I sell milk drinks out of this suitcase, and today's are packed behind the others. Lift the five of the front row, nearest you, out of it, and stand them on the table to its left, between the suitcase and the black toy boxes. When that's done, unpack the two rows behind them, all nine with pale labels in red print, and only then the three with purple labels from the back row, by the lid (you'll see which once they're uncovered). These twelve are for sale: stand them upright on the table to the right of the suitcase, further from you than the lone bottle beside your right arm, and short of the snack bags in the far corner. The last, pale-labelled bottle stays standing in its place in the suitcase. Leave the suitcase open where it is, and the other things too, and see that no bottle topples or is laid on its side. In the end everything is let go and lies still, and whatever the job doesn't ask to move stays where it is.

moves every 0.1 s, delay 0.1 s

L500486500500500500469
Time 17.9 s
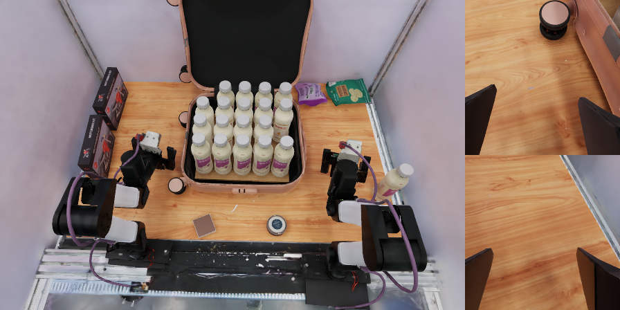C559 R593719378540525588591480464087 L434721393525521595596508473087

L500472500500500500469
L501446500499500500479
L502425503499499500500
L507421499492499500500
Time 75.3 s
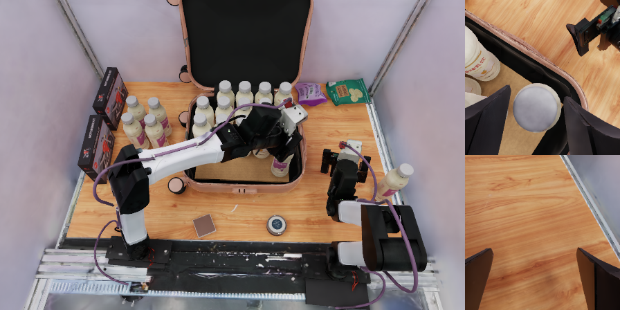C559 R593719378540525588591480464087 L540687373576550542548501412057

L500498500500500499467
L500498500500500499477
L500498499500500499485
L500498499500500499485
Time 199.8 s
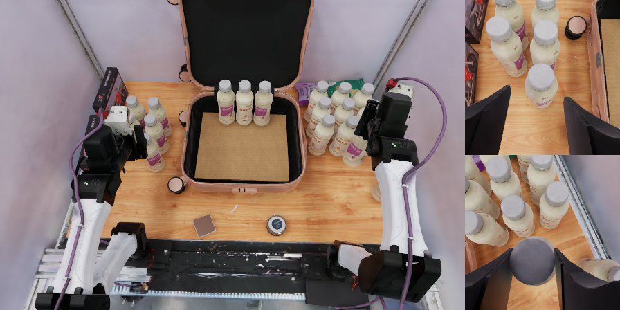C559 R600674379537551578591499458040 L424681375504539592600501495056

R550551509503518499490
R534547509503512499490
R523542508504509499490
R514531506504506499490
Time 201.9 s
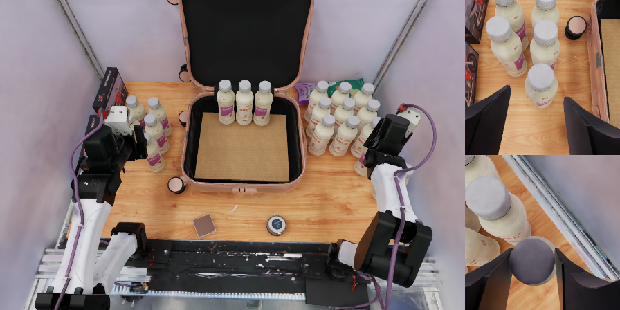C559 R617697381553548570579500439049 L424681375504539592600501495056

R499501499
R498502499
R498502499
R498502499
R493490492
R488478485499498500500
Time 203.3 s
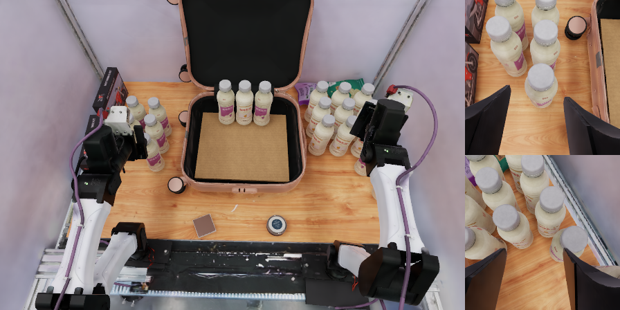C559 R597676383538545581590501457059 L424681375504539592600501495056

R423487539496467499500
R423486540498467499500
R423486540499468499500
R422486540499469499500
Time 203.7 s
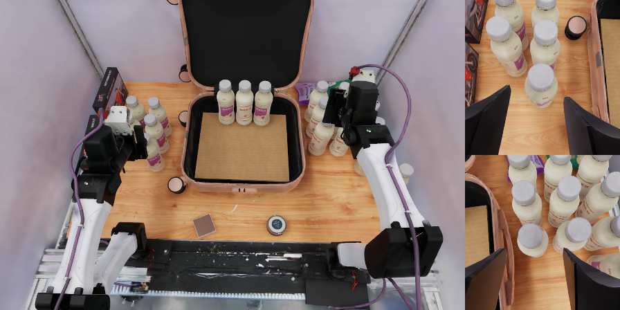C559 R574673396512548587599501486059 L424681375504539592600501495056

R421488540500470499500
R420489541500472499500
R422492539500474499500
R423494538500477500500
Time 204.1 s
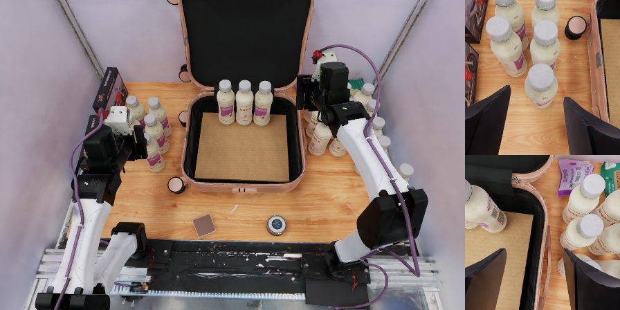C559 R551671410489549587599500512059 L424681375504539592600501495056

R432497533500481500500
R441499527500484499500
R457502519500488499500
R469502514500491499500
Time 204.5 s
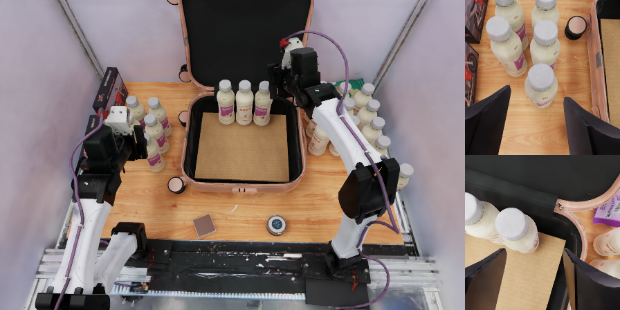C559 R531672421475548584596501528059 L424681375504539592600501495056

R482500506500493499500
R488495503501495500500
R491493499501495500500
R491492499501495500500
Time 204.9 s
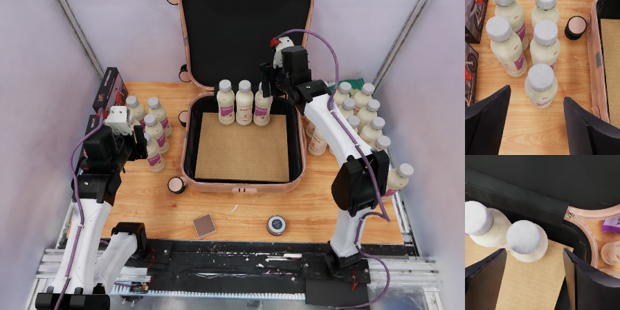C559 R527675424473549583595500530059 L424681375504539592600501495056

R491492499501495500500
R491492499501495500500
R492494499501496500500
R494499498500497499500
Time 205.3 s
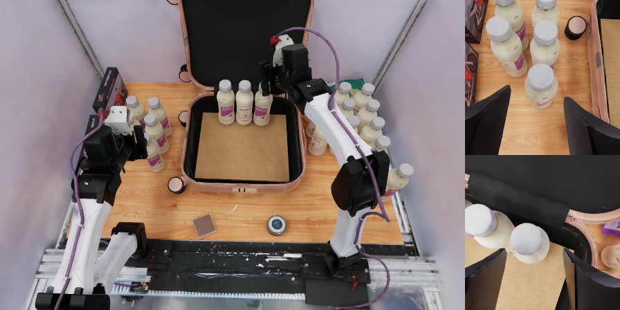C559 R526672424471548583595500532059 L424681375504539592600501495056

R497504498
R500503499
R501502500
hold
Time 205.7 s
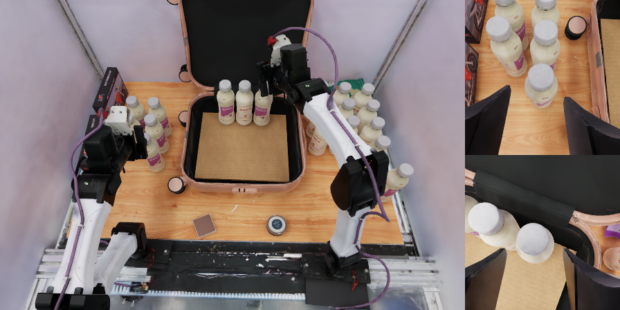C559 R525673424470549582594500535059 L424681375504539592600501495056

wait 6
R499507505
R497515510
R495524515
R493530518
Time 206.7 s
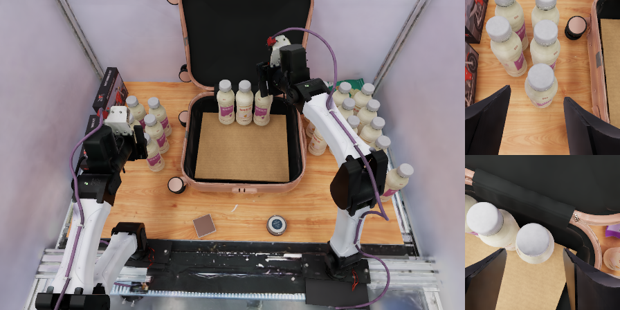C559 R524674425470549582594500535059 L424681375504539592600501495056

R494529516
R495525513
R497515508
R498508505
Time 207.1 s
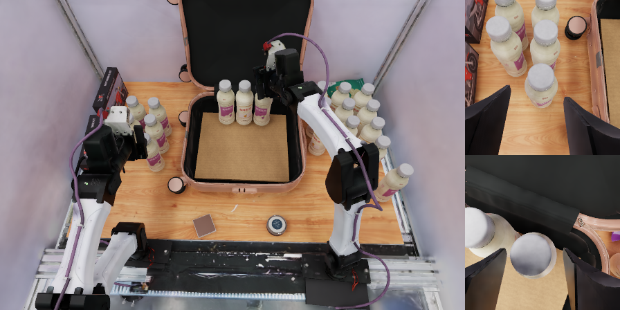C559 R523681429470550581594500535059 L424681375504539592600501495056

R499505503
R499505502
R499507501
R499507500
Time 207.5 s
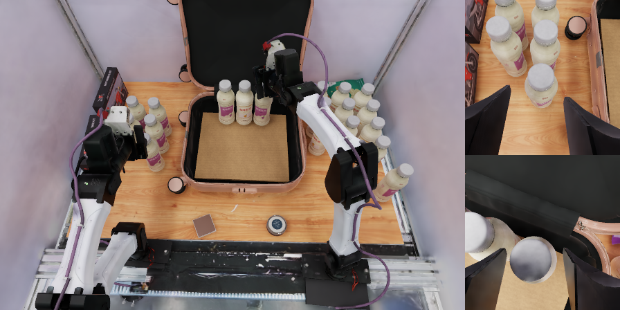C559 R523681430470549582594500535059 L424681375504539592600501495056

R500507500
R500504500
hold
hold
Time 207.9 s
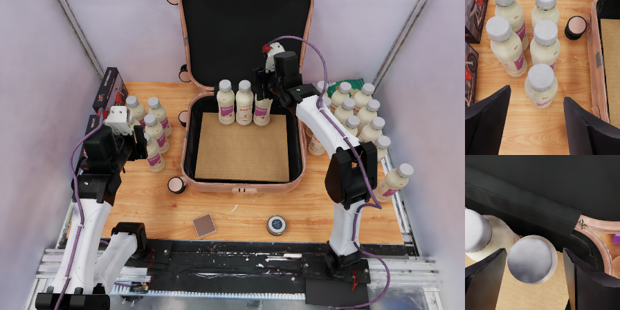C559 R523683430470549582594500535059 L424681375504539592600501495056

hold
hold
hold
R500500499500500501466
